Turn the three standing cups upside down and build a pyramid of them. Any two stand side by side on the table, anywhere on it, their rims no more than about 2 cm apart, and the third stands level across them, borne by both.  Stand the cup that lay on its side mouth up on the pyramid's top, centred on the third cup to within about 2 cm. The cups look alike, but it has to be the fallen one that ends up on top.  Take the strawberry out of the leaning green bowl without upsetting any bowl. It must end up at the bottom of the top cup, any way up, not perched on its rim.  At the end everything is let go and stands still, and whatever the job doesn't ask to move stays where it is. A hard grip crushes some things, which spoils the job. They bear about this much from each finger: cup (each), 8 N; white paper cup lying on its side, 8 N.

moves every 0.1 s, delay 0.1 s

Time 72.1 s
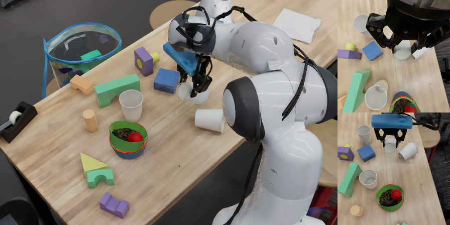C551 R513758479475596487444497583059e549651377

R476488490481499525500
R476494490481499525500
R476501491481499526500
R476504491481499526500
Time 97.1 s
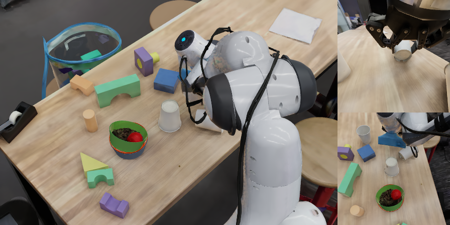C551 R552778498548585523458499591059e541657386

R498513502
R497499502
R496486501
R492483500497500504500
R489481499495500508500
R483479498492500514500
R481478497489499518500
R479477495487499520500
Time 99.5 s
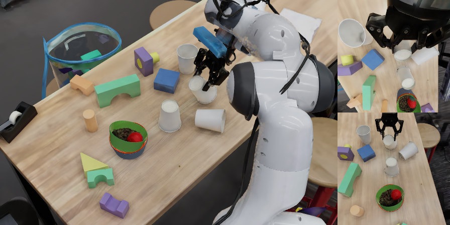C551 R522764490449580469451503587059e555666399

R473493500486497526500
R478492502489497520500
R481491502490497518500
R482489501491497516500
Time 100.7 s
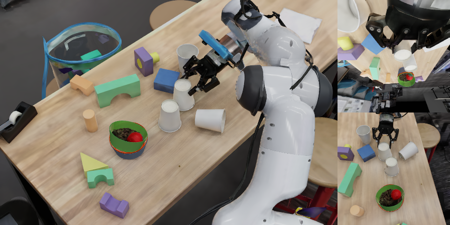C551 R510766488423544454449500586059e563685412

R497486501497498504500
R497486500497498504500
R497486500497498504500
R497490501498499503500
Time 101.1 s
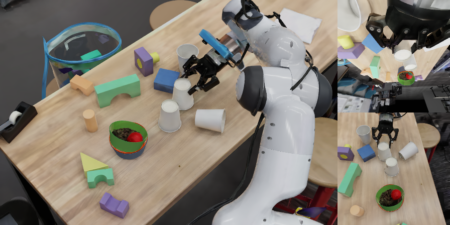C551 R510764488423542453448500585059e564686413

R498494501
R499497500
hold
hold
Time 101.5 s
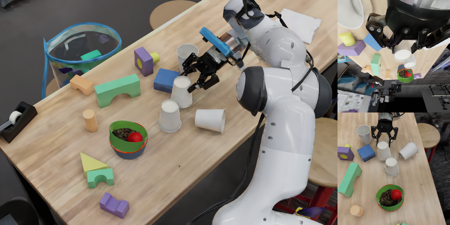C551 R509762488422540452447499585059e564687413

hold
hold
hold
hold
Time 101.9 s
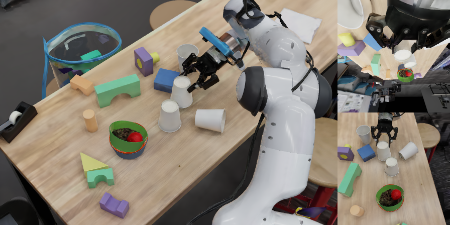C551 R509762488422540451447500585059e564687414

R500506496
R499512493
R499516493
R499518493
R500516495
R500513497
R500510498502500499518
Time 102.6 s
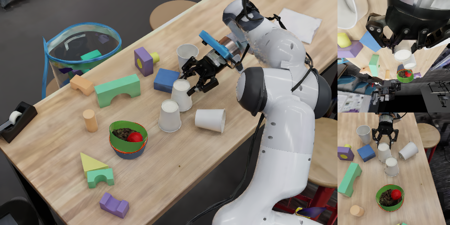C551 R509765487422538450447502585059e564688414

R500508499503500499518
R501508499503500499515
R501508499503500499505
R500507498503500499500
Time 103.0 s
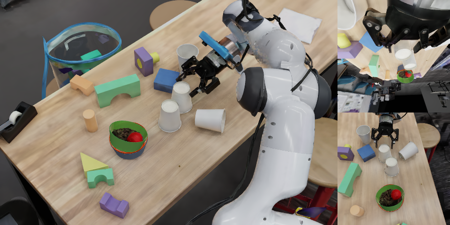C551 R509766487422538451447502585077e564689414

R500506497
R501503497
R501500497
R501498498
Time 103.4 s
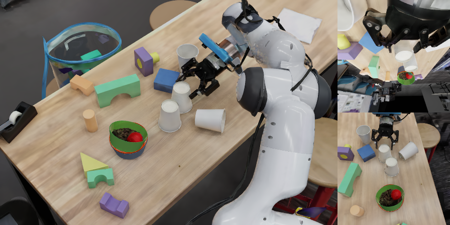C551 R508768487422539452448500585077e564688414

R501498498
R501498498
R509492504
R517485509
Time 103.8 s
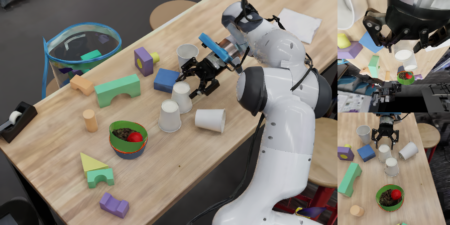C551 R509767487422540452447500585077e564687413

R517485514502499495500
R515485516504499492500
R511486520507499487500
R508487523509499482500
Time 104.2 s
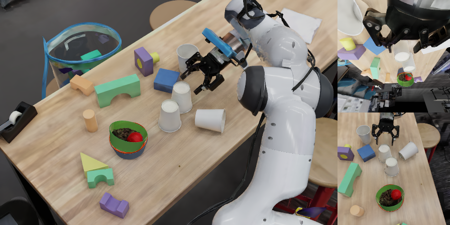C551 R513764490424546454447498585077e564685412

R506488528511500478500
R505488530512501476500
R505488530512501476500
R506489530513502476500
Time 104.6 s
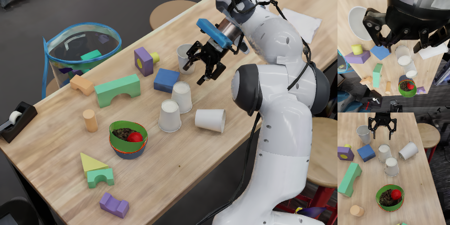C551 R516760497436566460446498584077e559680410

R507491530513502476500
R508492530512502476500
R507495529512503477500
R507497529512503477500
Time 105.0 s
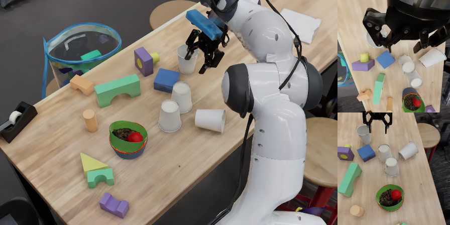C551 R519757505456585472445498583077e553675406

R506500529513503477500
R506503528513503477500
R506505526513503477500
R506506525512503478500
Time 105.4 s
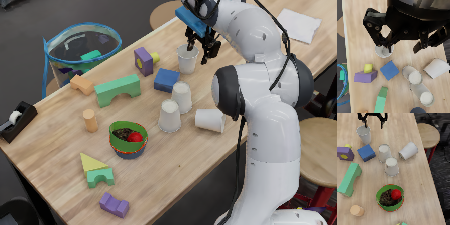C551 R522755514478597487445499583077e547672404

R506506524512503478500
R506506524513503478500
R506507523513503478500
R506507523514504478500
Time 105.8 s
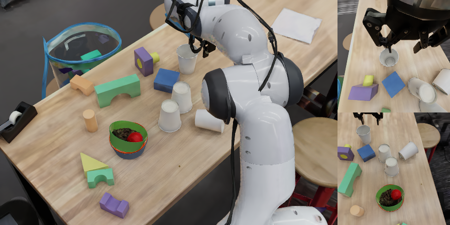C551 R525755522502600502444499583077e541672403

R506507523514504478500
R506507523514504478500
R505508524514503478500
R505510525514503478500
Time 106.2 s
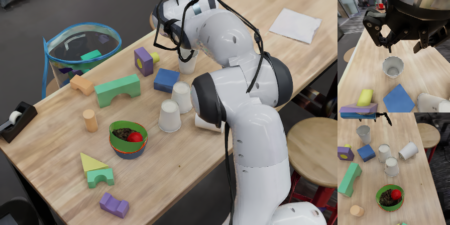C551 R528754529526595517445500583077e535672402

R501512520510503485500
R500517519509503487500
R501518519508503488500
R502518519508503488500
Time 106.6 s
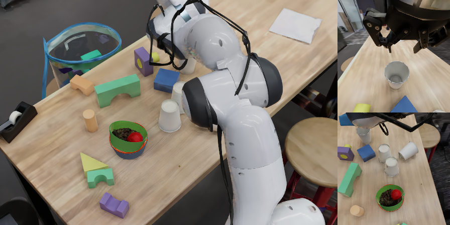C551 R530754534542587527445501583077e530673402

R499518517507502490500
R497518516507502492500
R496517515506502493500
R497517515506502493500
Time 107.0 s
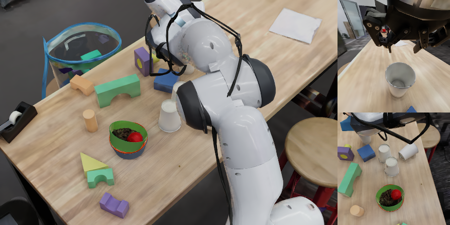C551 R532756537550580532445501583077e528676403

R497517514506502493500
R496516513505502494500
R494514511504502496500
R493512509503502498500
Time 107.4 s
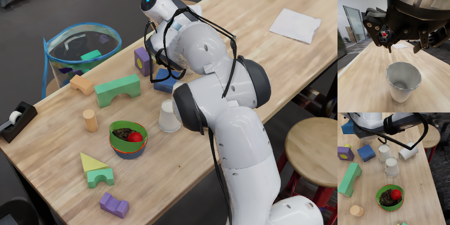C551 R533757539555576535445501584077e526678404

R493510509502502499500
R494509509502502499500
R494509509
R494509508
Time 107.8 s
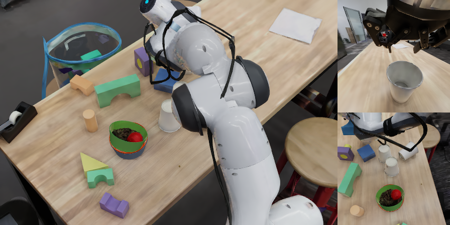C551 R533758539556575535445501584077e525679404

R495506507
R497502505
R499498502
R501496499
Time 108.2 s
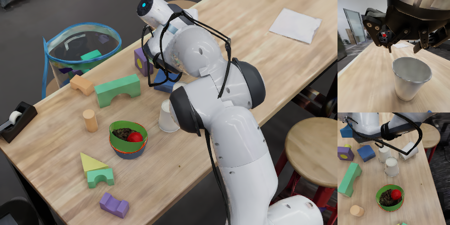C551 R531761542556574536446500584077e524682406

R502496497
R502498497
R502500497
R501500497
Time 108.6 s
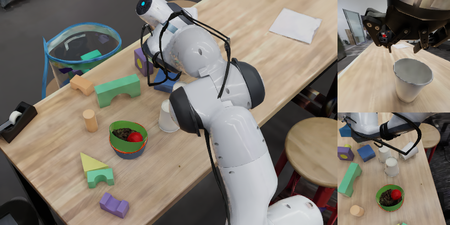C551 R531760542557574536447500585077e524682406

R501500497
R500500497
R500500498
R500500498
R498501494
R496502491
R494508488
R493512485
R488513483
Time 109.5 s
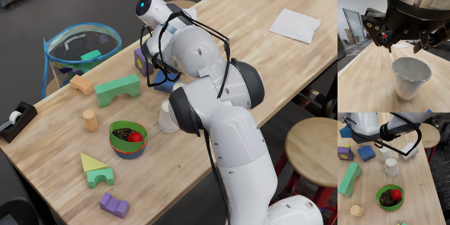C551 R531761541557574535447501585077e523682406

R484511482
R481506483
R481502483
R485500485
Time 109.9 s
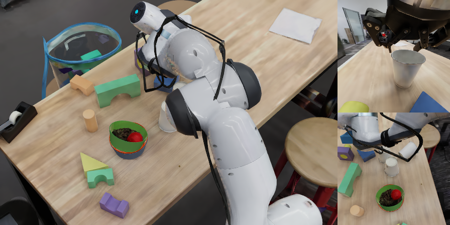C551 R526765537558574535447501585077e522682405

R490499487
R495503490
R499506492
R500509493
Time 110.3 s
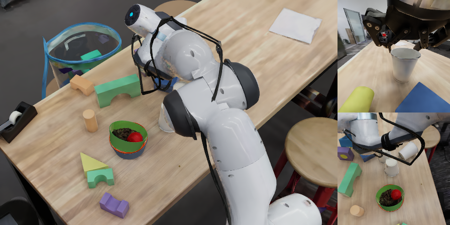C551 R523765535557574536446501584077e520681403

R500511494
R499510494
R499510494
R499510495
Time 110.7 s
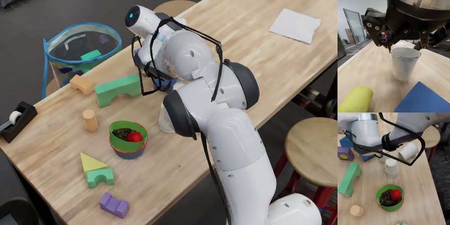C551 R523766535558573536447501585077e520681403

R499510495
R498510495
R498510495
R500490496
R502471497
R502471498
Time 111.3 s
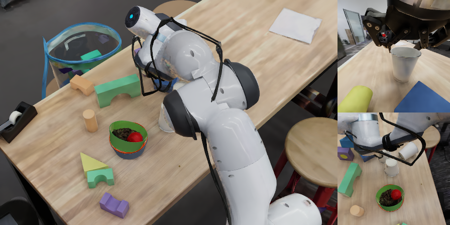C551 R523766535558573536447500585077e520680403

R501473499
R501481498
R501488498
R501491498
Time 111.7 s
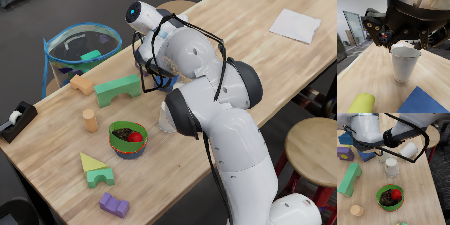C551 R524761535557574537447499585077e521678402

R500493499
R499494499
R498497500
R498499500
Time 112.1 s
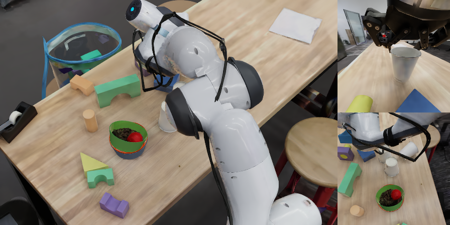C551 R524759534557574536446500584077e522677401

hold
hold
hold
R500500502
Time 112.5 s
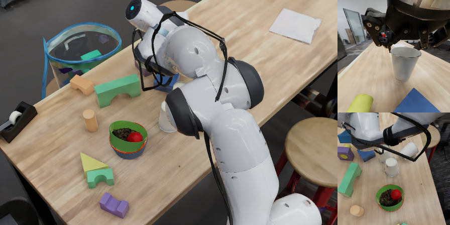C551 R524759534557574536446501584077e522676401

R500500502
R500500502
R500500502
R500500502
R500500502
R504488499499500503500
R507477496497500505500
R518479486493500511500
R526485477489500516500
R533499469487500520500
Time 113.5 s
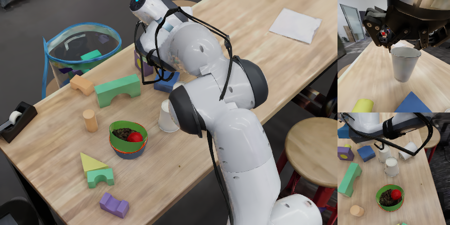C551 R526755533552579532447500585077e525674400

R536511463486499521500
R526513468490499516500
R523516468491498516500
R521519467490498518500
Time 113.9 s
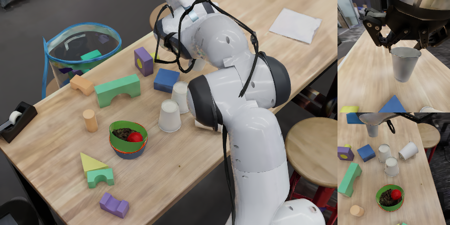C551 R536756526536591520448502585077e534668398

R517516473493498514500
R523515473492499515500
R526516471491499517500
R520514475493499514500
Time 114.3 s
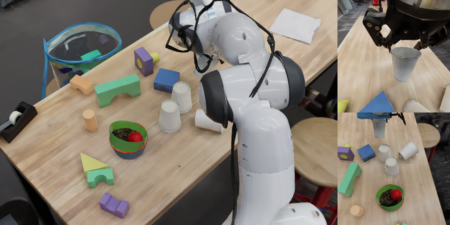C551 R542761519520597510447502584077e540665397

R526514472492500515500
R527516467490500516500
R521512471491500513500
R525513470490501514500
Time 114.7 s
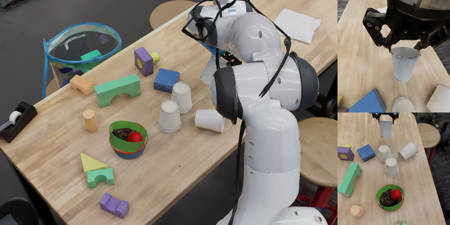C551 R549765513504600501445501584077e547665397

R526515468489501516500
R521513473491501513500
R526516473491501514500
R528519472489501516500
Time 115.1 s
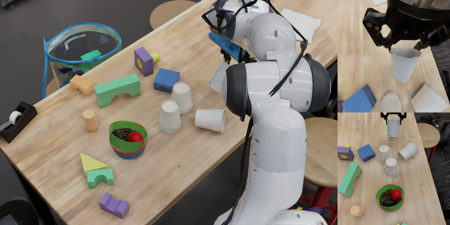C551 R555768505488599491445501583077e552665397

R523518478491501512500
R527520478490501513500
R529521478488501515500
R523518484490501512500
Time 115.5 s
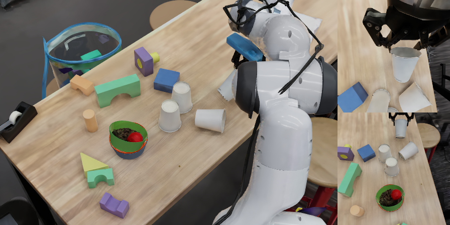C551 R562772496473594481444500583077e558666398

R525521487491502512500
R525523487491502512500
R518524493493502508500
R514524500495502504500
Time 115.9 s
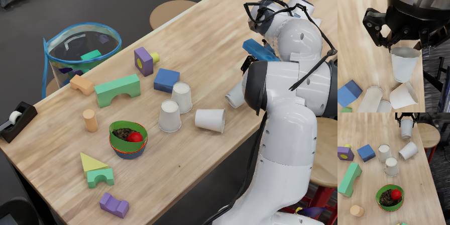C551 R568776490459587473444499583077e564671402

R508519504497502501500
R504513504
R504508503498501499512
R506505501498502498512
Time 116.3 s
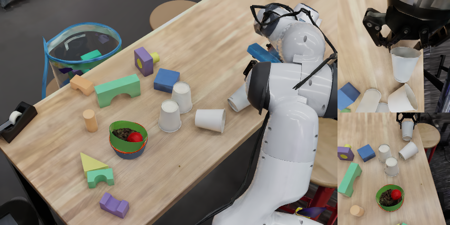C551 R569781490456585471444499583079e567675404

R507505501498502498510
R507505500498502498500
R507506500498502498500
R506505499498502498500
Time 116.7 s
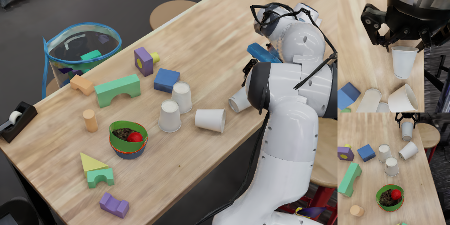C551 R569781491456585471444499583089e567675405

R505503499498502498500
R503501499
hold
hold
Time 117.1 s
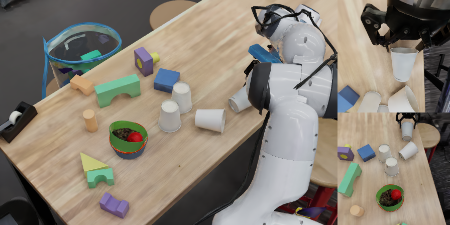C551 R570782490456585471445500584089e567676405

R497493497504500492500
R493487494509500486500
R488481491513500480500
R483475483516500478500
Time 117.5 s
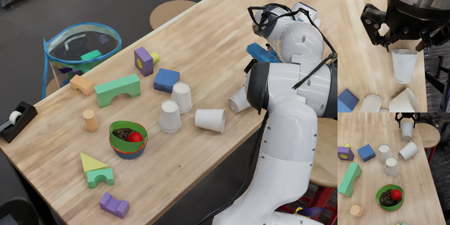C551 R571781492462589474446502584089e565674404

R481477477517500477500
R483482472517500478500
R485488469517500478500
R487492469517500478500
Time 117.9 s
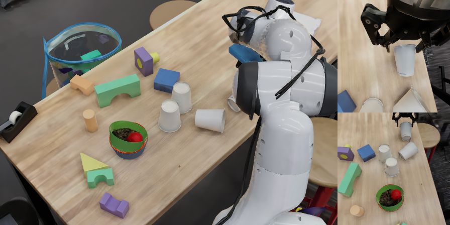C551 R566775493485598487446502584089e556662393

R487494470517500479500
R486493471517499479500
R485494472517499480500
R484495474517499480500
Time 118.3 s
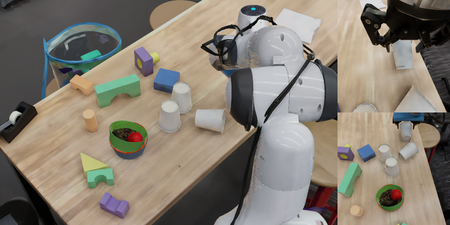C551 R563774489510600502447504585089e551654382

R487496477513499488500
R487497478512498489500
R490497481511498490500
R490497482511498490500
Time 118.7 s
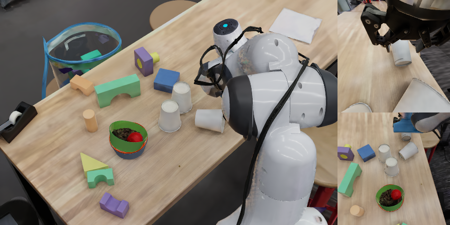C551 R561773486528595513448504586089e548651376

R486499482511498490500
R485499482510497491500
R485499482510497491500
R486499483508497493500
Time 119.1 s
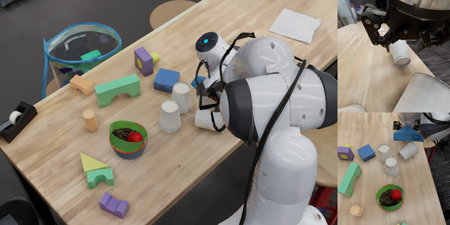C551 R559773485542588522449503586089e547650374

R489499483505497497500
R492499484502497499500
R494498485
R495498485
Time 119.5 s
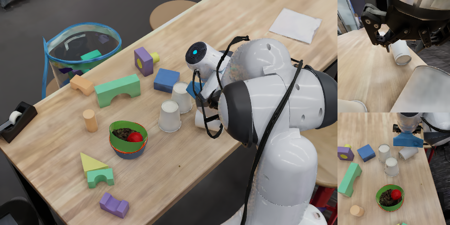C551 R557773484546584527449500586089e546649373

R495499485
R495500485
R495500486
R496500490
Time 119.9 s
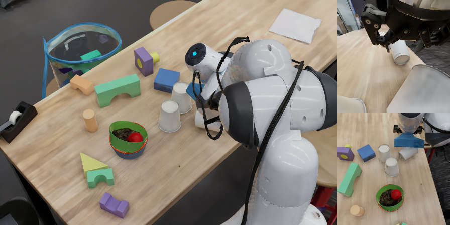C551 R557772482546584527448501585089e547649371

R497500495
hold
R499501502
R500502503
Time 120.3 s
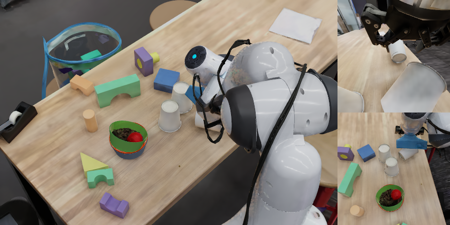C551 R556772480545585528447501585089e547648369

R500502503
R500502503
R500502502
R500502502
